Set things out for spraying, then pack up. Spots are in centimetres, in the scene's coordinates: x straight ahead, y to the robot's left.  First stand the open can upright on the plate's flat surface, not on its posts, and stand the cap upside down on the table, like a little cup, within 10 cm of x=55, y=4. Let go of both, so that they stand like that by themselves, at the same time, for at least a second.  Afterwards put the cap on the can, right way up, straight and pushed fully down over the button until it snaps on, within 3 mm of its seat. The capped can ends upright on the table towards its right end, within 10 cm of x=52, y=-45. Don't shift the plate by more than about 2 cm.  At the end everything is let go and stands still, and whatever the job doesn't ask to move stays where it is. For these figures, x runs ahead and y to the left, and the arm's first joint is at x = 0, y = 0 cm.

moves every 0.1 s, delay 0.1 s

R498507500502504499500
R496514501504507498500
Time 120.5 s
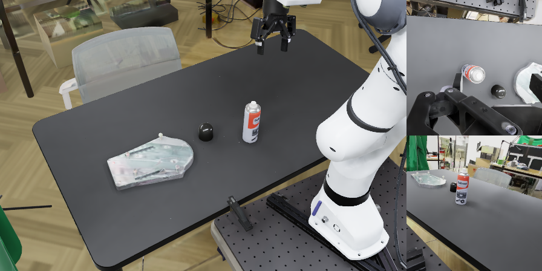C544 R545679516499593463416479449088e588586433

R494524501506513497500
R492531499508517496500
R490536497510520496500
R490538496511522496500
R490537495512523496500
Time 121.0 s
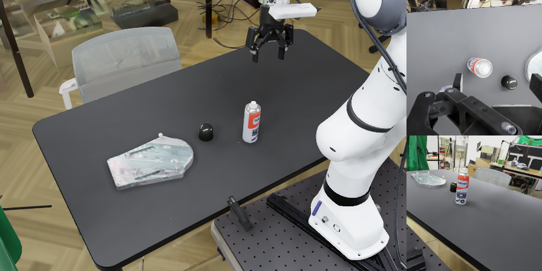C544 R542690518497596472408486464088e588586432

R491537494512524496500
R491536494513524496500
R493536495512524496500
R497525495509517497500
R499522496509516496500
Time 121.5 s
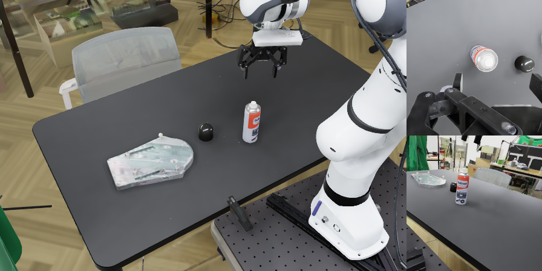C544 R537705517496599485401494489088e587586430

R500519499508515496500
R501518500508514496500
R502514499507511497500
R503513500506509497500
R504512501505509497500
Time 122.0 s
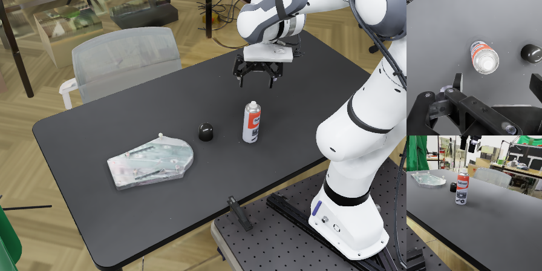C544 R535710517497600492400497502088e586586430

R504511502505508497500
R503512502504508497500
R503511502504506497500
R503511502504506497500
R503510502504506497500
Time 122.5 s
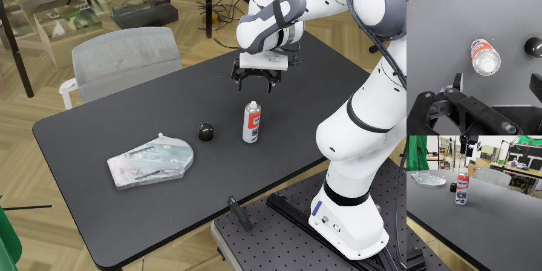C544 R534715517498600497401498510088e585586430

R503508502503505498500
R504505502502504498500
R504503502502503499500
R505502502
R505501502
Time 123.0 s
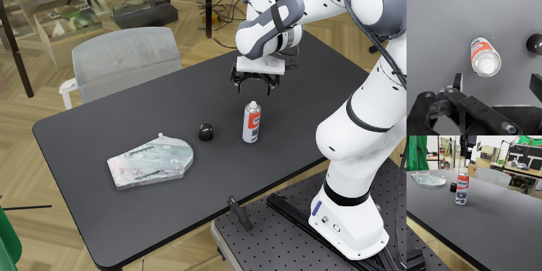C544 R534716517499600499401499513088e584586431

R505501501
R504501501
R503500500
hold
hold
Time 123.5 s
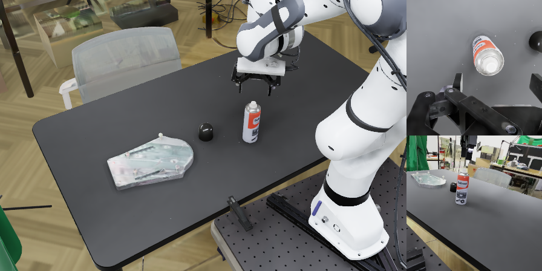C544 R535717517500600500401500515088e584586431

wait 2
R500505499
R500512499
R500523499
R500532499
R499537500
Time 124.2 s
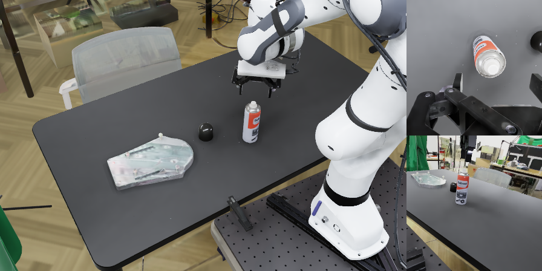C544 R535720517499600501401499515088e583586433

R499537501
R499533502
R498523502
R498519502
R498516502
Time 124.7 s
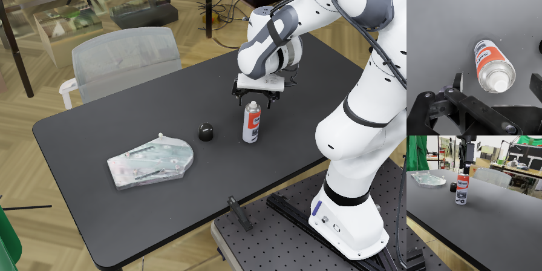C544 R536730516499600501401499515088e580587440

R498515502
R499515502
R499515502
R500515502
R500515502
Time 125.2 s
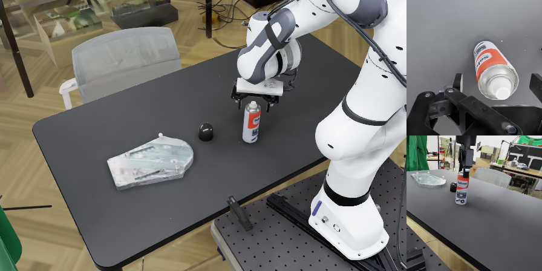C544 R535733516499600501401499515088e578587443

R500512501
R500509501
R500507501
R500505502
R500504502
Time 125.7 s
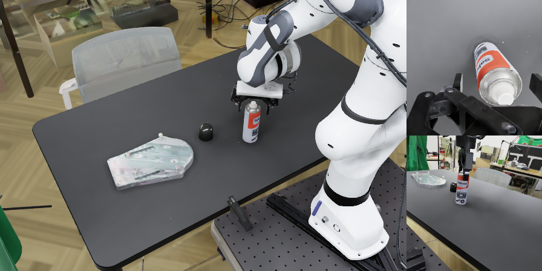C544 R535736516499600501401499515088e577588446

R500504502
R499503502
R499502502
R498500502
R499499502
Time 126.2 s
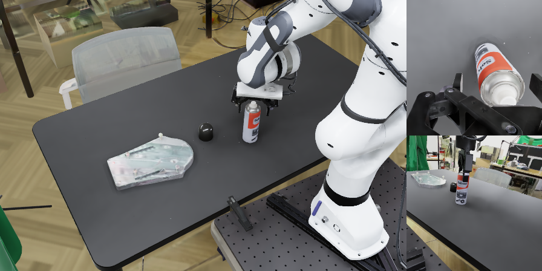C544 R535737516500600500401500515088e577588447

R499499502
hold
hold
hold
hold
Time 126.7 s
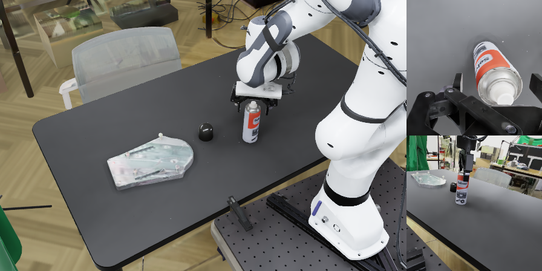C544 R535737517499600500401499515088e577588447

R501500499499500499460
R501500499499500499460
R501500499499500499460
R501500499499500500460
R501499499500500500460
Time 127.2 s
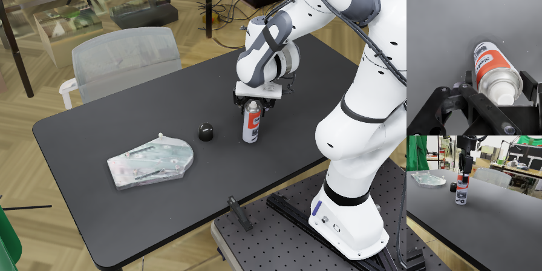C544 R535737517500600500401500515054e577588447

R501499499500500500460
R501500499500500500460
R501500499500500500460
R501500499
R501500499
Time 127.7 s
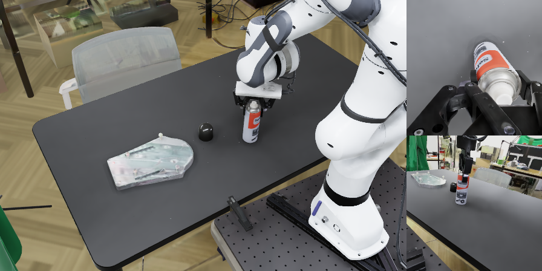C544 R535737517500600500401500515053e577588446

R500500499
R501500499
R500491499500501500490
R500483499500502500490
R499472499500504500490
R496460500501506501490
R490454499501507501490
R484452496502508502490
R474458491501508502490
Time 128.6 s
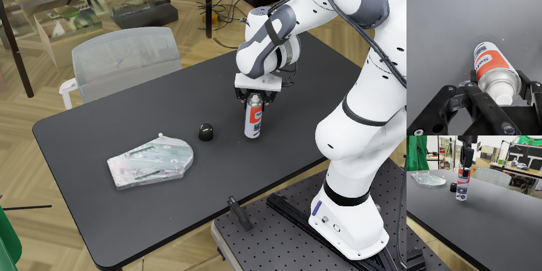C544 R536728517502600499402502521053e579587440

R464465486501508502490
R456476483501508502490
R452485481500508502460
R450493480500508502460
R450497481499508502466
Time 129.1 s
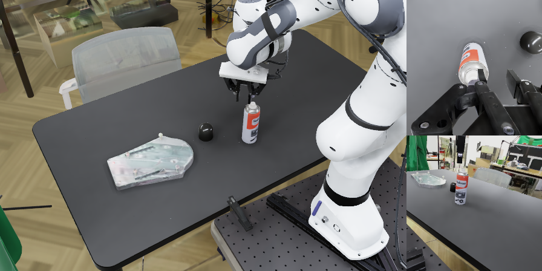C544 R523719512501600501405501530028e581586434

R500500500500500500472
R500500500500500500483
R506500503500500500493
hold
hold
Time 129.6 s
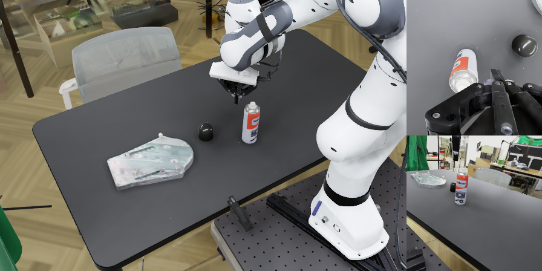C544 R521718511501600501406501534000e580586434

hold
R503500500500498500540
R507499501500498500540
R512499503500498501540
R518499505500498501540
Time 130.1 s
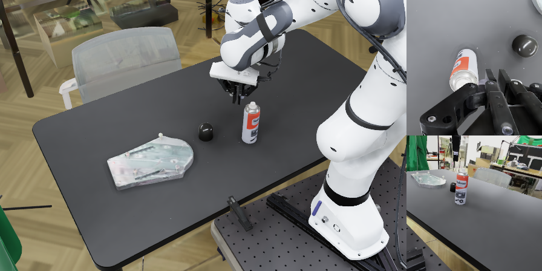C544 R521718512501600501406501533023e580586434

R522499506500498501540
R525498506500499501540
R525498506500499502540
R524498505501499502536
R521503504501498502527
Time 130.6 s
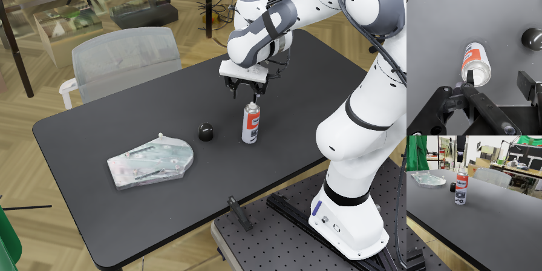C544 R528719514501600500406501533065e582586433

R518508503501498502517
R513517502501498502508
R509525503
R504531503
R502533504
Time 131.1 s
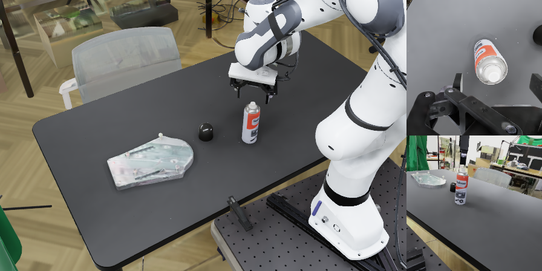C544 R534724514501600500406501533088e582586435

R500531504
R500523505
R500519505
R500515506
R501514506
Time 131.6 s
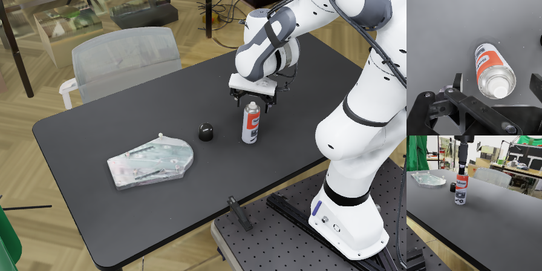C544 R534732514501600499406501533088e579587441

R501513505
R501512505
R501512505
R501513505
R501510505
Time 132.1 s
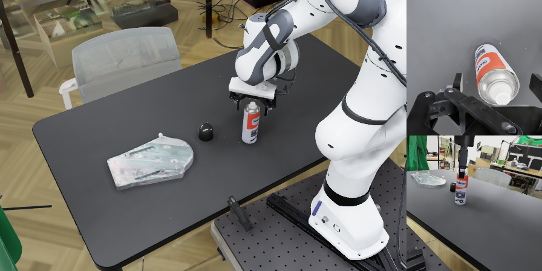C544 R534735514501600499405501532088e578588444

R501508504
R501505504
R501504505
R501503505
R501503505
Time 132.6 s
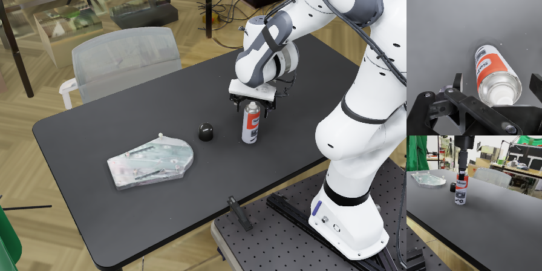C544 R534736515500600499405501532088e577588446

R501503503
R501502501
hold
hold
hold
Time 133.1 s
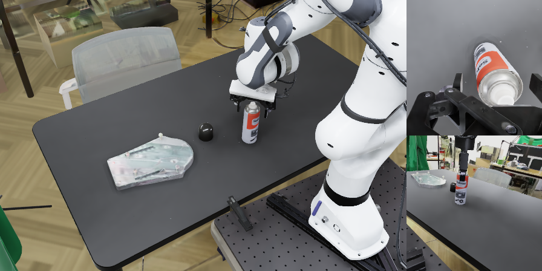C544 R534737515500600500405500532088e577588446

hold
R500499500500500500460
R500499500500500500460
R500499500500500500460
R500499500500500500460
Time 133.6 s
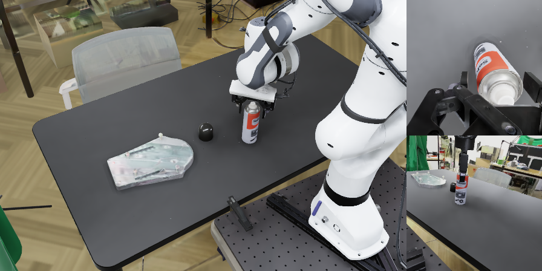C544 R534737515500600500405500532064e577588446

R500499500500500500460
R500500500500500500460
R500500500500500500460
R500500500500500500460
R500500500500500500460
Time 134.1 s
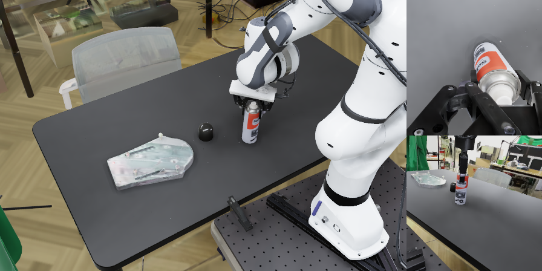C544 R534737515500600501405500532053e577588446

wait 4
R500491500
R500483500500501500490
R499472500500503500490
R498461499500504500490
R493455497499505500490
R486452494499506501490
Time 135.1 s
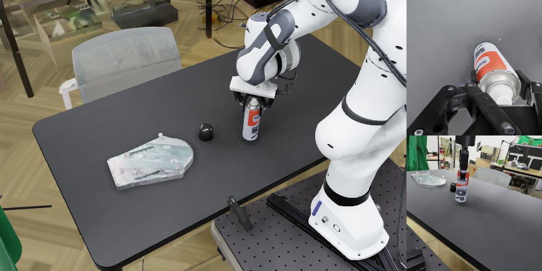C544 R535731516500600501405500533053e579587441

R475458490499507501490
R465465485499507501490
R456475481499507501490
R451483479498508501490
R449489478498508501490
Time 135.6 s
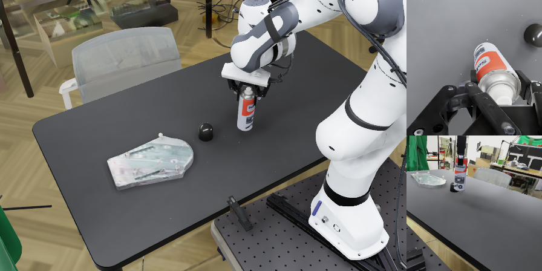C544 R528721514500600502407499537053e581586434

R448493479498508501490
R447496480498508500490
R446498480497508500490
R445499481497507500490
R445499482497507500490
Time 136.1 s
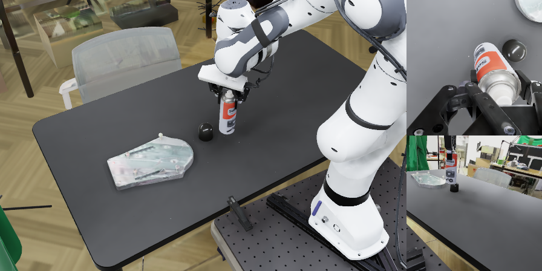C544 R512719507500600503410498543053e578586434

R446499482497507500490
R446500482497507499490
R447500482498507499490
R446500482498507499490
R446500482498507499490
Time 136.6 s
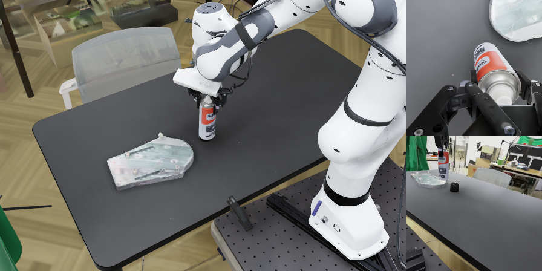C544 R494719501499600502412498548053e572588439

R446500482498507499490
R447502482498507499490
R448505482498507499490
R451511482497507499490
R456514484497506498490
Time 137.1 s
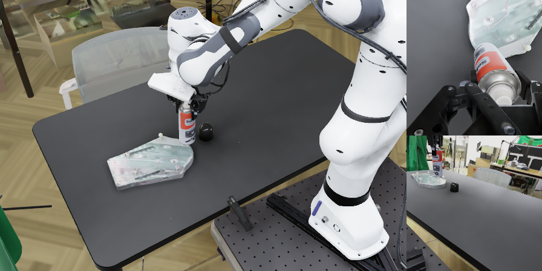C544 R478720496498600503415497553053e566590445

R466513487497505498490
R473515490498505498490
R478515492498504499490
R481514492499504499490
R483511493499504500490
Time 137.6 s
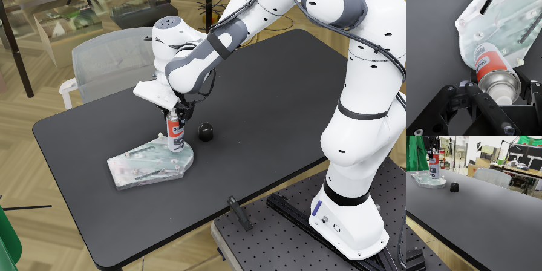C544 R471725493500600501417499555053e560593450

R484510494499503500490
R486509495
R487509495
R487509496
R488509496
